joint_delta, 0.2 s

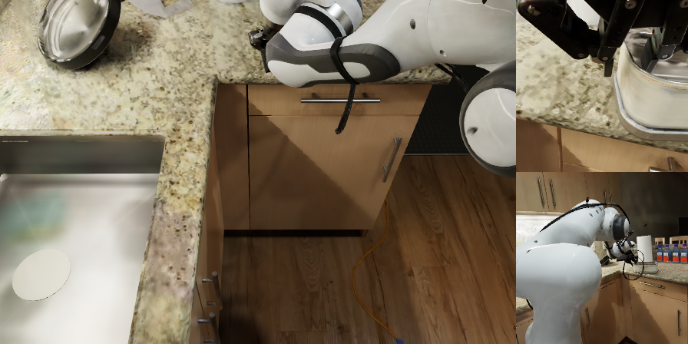R joints 20 58 8 -60 -39 145 39, 826 348 59, 56 -2 -83, 17 -98 14, 35. Camera 2 424 624, 63 -2 -78, -3 -100 0

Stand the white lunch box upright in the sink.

R498511506516506501491501
